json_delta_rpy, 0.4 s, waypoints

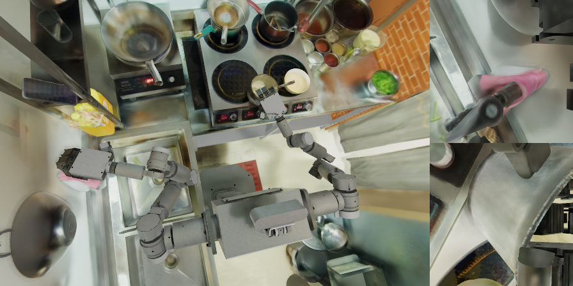R 561 -221 418, 50 -7 -86, -86 11 -50, 0, tips -63 -86 117, -60 -94 118, -32 -99 105, -6 -89 62. L 324 608 581, -1 18 -98, -7 98 18, 93, tips -61 62 142, -79 165 130, -57 192 129, -11 105 32. Camera 169 217 1399, 19 -13 -97, -18 -98 10

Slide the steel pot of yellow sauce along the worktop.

{"right": {"position": {"x": -3.0, "y": 27.7, "z": 1.1}, "rotation": {"roll": 0.2, "pitch": 0.0, "yaw": -11.1}, "thumb": {"thumb_x": 0.0, "thumb_y": 0.1, "thumb_z": 0.1}, "index": {"index_x": 0.1, "index_y": 0.3, "index_z": -0.3}, "middle": {"middle_x": 0.0, "middle_y": -0.1, "middle_z": 0.1}, "ring": {"ring_x": 0.1, "ring_y": -0.1, "ring_z": 0.5}}, "left": {"position": {"x": -0.2, "y": 0.1, "z": 0.1}, "rotation": {"roll": 0.0, "pitch": 0.0, "yaw": -0.1}, "thumb": {"thumb_x": -0.2, "thumb_y": 0.0, "thumb_z": 0.1}, "index": {"index_x": 0.3, "index_y": -0.5, "index_z": 0.0}, "middle": {"middle_x": 0.3, "middle_y": -0.6, "middle_z": 0.1}, "ring": {"ring_x": -0.1, "ring_y": 0.0, "ring_z": -0.2}}}
